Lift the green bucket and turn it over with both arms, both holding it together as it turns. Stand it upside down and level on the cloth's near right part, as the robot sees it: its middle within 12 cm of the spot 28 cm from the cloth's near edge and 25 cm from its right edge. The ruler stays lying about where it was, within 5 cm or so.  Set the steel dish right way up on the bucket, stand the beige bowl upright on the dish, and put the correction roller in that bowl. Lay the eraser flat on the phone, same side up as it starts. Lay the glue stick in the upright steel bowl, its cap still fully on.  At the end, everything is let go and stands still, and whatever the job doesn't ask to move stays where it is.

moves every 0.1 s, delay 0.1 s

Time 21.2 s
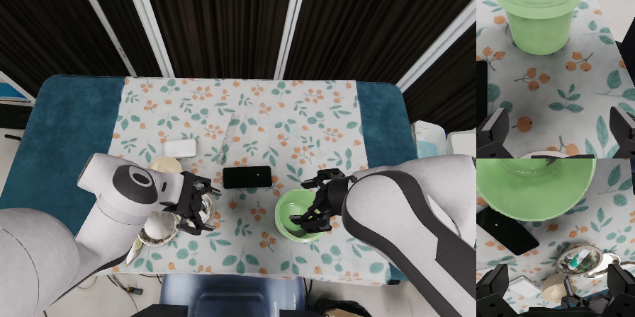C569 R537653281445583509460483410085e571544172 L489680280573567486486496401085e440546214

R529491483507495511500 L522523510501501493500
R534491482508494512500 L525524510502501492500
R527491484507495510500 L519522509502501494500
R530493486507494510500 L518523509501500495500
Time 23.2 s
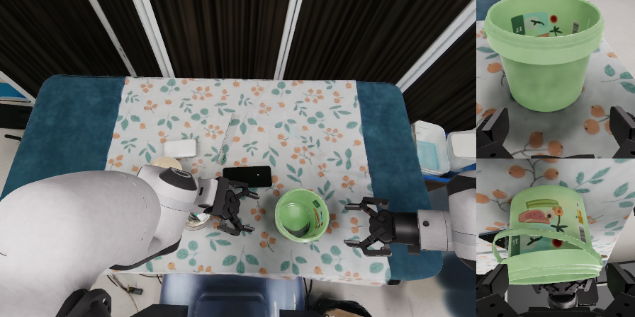C569 R571680272416553513480492402085e568550220 L515690280587546483482497402085e452557234

R497527510508499508500 L507519509502499497500
R497521512509500508500 L506518509502499497500
R496517512509501508500 L505517508502499497500
R496514512509501507500 L504517508503499498500
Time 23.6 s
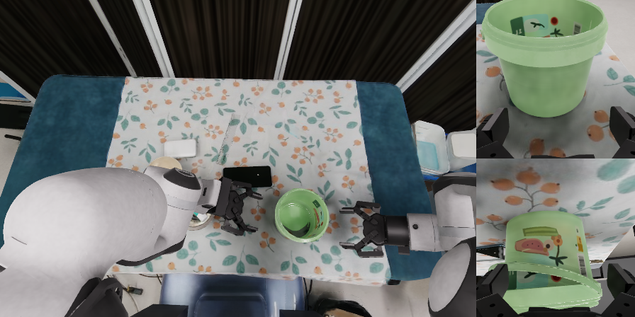C569 R571689271414549511483492402085e568558234 L518691280588544482482497402085e453558236

R496511512509501507500 L503516508503499498500
R496508512509501506500 L502516508503498498500
R496507513509502506500 L502515508503498498500
R495507513509502506500 L502515508502498498500
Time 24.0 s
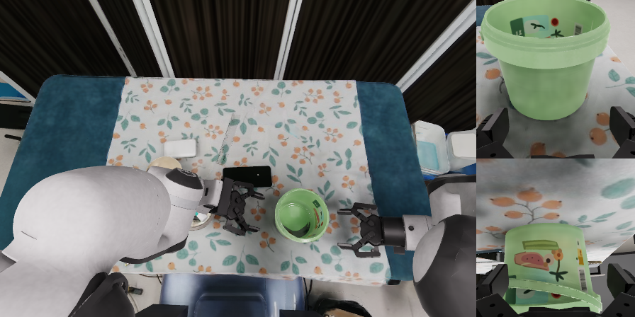C569 R572694271412547511485493401085e569563240 L519692281588543482482498402085e454559237

R495507512509502506500 L502515508502499498500
R495505512508502506500 L501515508502499499500
R496502512508502505500 L500515508503498499500
R496499512507503505500 L499515508503498499500
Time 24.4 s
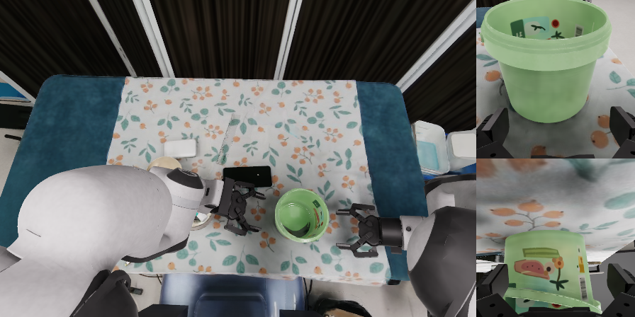C569 R572697271411545510485494401085e570565242 L520692281589543482481498402085e454560237

R495497513508503505500 L499515507503498499500
R495496513508503505500 L499515507
R495496513508503504500 L498514506
R496498510506502503500 L498511505
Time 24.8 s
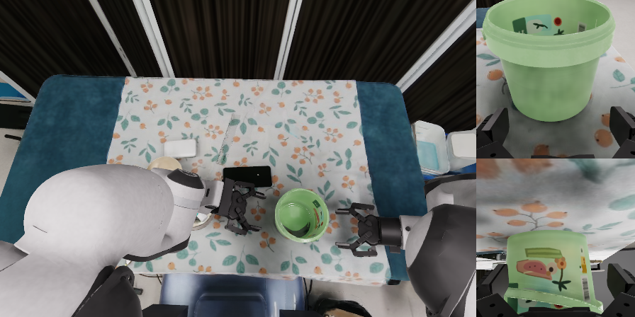C569 R571696272411543512484496401085e570566243 L520694281589542484482499402085e455561238

R498499506504501502500 L498506505
R499500502 L499501504
L499497502
L500495500
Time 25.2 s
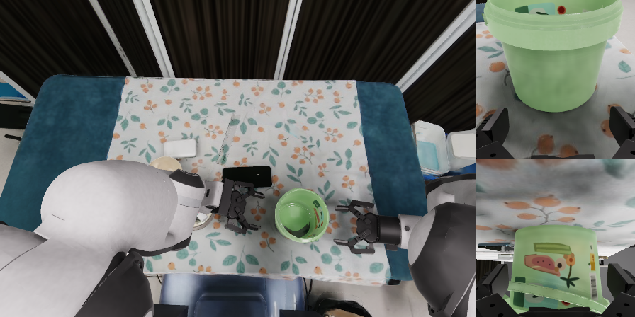C569 R570696274410541516483500401085e571567243 L520697283589542484483500401085e456563241

L500496498
L500496498
L500496498
L499496498
L499496498
L499496498
L499496498
L499497498
L499498497
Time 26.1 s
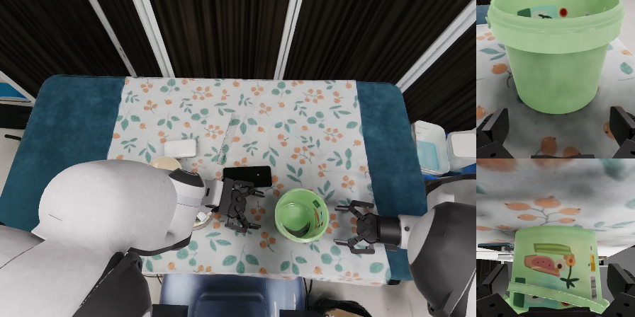C569 R571696274410540516483500401085e571567243 L520696283589542485483501401085e455563241

L499499498
hold
hold
hold
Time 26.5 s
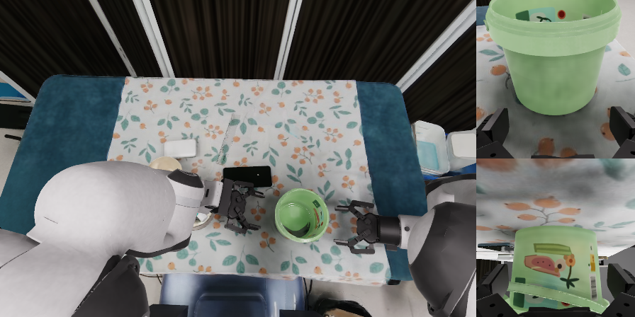C569 R571696274410540516483500401085e571567243 L520696282589542485483501401085e455562240

hold
R487503504 L512505500
R474507508 L523508500
R466508509 L531510498
R464509507 L534512498
R470507502 L530513499
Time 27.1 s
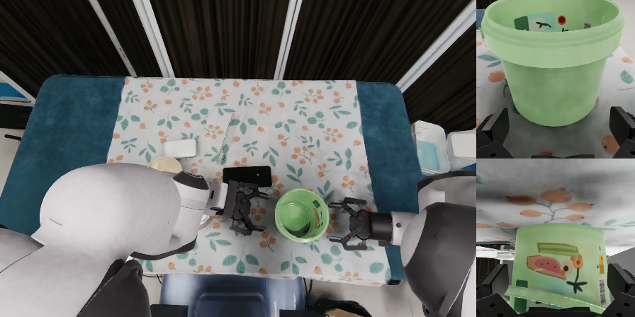C569 R563698277409539515485501401085e569567244 L526695281590541485484500401085e456562240

R477503500 L526513501
R484500500498503499500 L521514503
R488498500499503499500 L517514504
R490497501499504499500 L516514504
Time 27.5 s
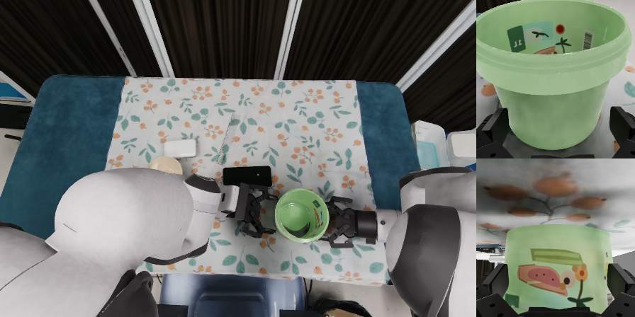C569 R557699277409540513486501401085e566568245 L531695280590541485483501401085e458562239

R490496501499503499500 L516514504
R488496501499503499500 L517514504
R485495502499503499500 L520514502
R480495502499503499500 L524514500
